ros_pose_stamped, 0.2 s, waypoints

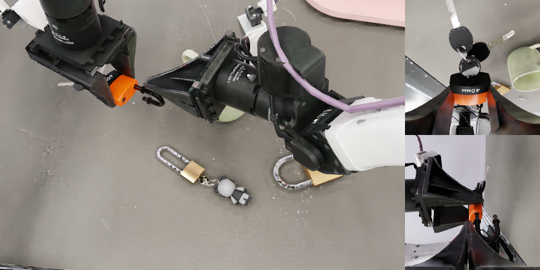R 260 85 178, 45 87 -20, -3 -20 -98, 0. L 259 147 160, -2 -1 -100, 90 -43 -1, 43. Camera -114 -10 728, 48 5 -88, 8 -100 -1
right_pose: {position: {x: 0.2603, y: 0.0850, z: 0.1785}, orientation: {x: -0.756, y: 0.160, z: -0.170, w: 0.611}}
right_gripper: {position: 0.0000}
left_pose: {position: {x: 0.2595, y: 0.1470, z: 0.1599}, orientation: {x: -0.846, y: -0.533, z: 0.008, w: 0.002}}
left_gripper: {position: 0.0427}

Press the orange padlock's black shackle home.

right_pose: {position: {x: 0.2484, y: 0.0838, z: 0.1693}, orientation: {x: -0.763, y: 0.150, z: -0.154, w: 0.609}}
left_pose: {position: {x: 0.2604, y: 0.1469, z: 0.1599}, orientation: {x: -0.845, y: -0.535, z: 0.006, w: -0.002}}
left_gripper: {position: 0.0000}
